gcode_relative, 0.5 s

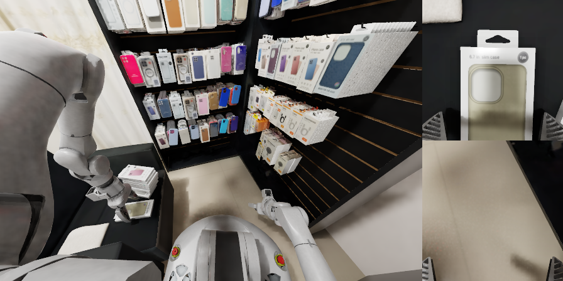R 420 -229 -168, 48 0 -88, -1 -100 -1, 119. L 282 482 37, -1 0 -100, 98 20 -1, 101. Base. Head 4 38. Camera 38 28 683, 78 8 -62, 6 -100 -5

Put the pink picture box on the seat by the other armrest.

T2 G91 G1 X3.1 Y-1.7 Z114.7 A-0.3 B0.4 C-1.0 S102.1
